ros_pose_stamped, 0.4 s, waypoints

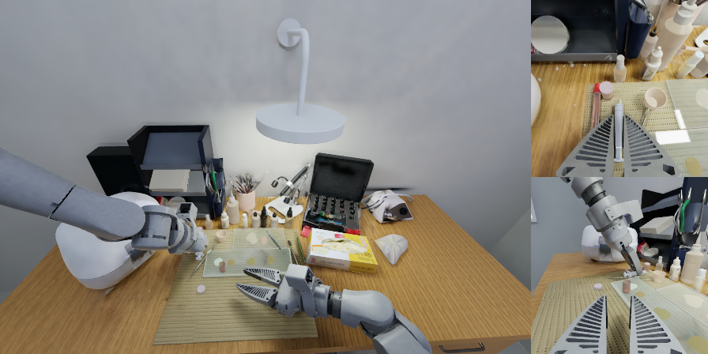R 237 79 48, 38 89 -25, 92 -39 1, 39. L 378 241 23, 54 -3 -84, -1 -100 2, 13. Base. Camera -113 26 637, 83 -1 -56, 0 -100 1
right_pose: {position: {x: 0.2368, y: 0.0793, z: 0.0477}, orientation: {x: -0.656, y: -0.438, z: -0.514, w: 0.335}}
right_gripper: {position: 0.0391}
left_pose: {position: {x: 0.3779, y: 0.2413, z: 0.0235}, orientation: {x: 0.960, y: -0.003, z: 0.281, w: 0.012}}
left_gripper: {position: 0.0127}
base: {forward: 0.0000, left: 0.0000, turn_left: 0.000}

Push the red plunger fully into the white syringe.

right_pose: {position: {x: 0.2358, y: 0.0780, z: 0.0479}, orientation: {x: -0.657, y: -0.438, z: -0.514, w: 0.335}}
right_gripper: {position: 0.0400}
left_pose: {position: {x: 0.3795, y: 0.2412, z: 0.0235}, orientation: {x: 0.960, y: -0.006, z: 0.281, w: 0.011}}
left_gripper: {position: 0.0277}
base: {forward: 0.0000, left: 0.0001, turn_left: 0.000}
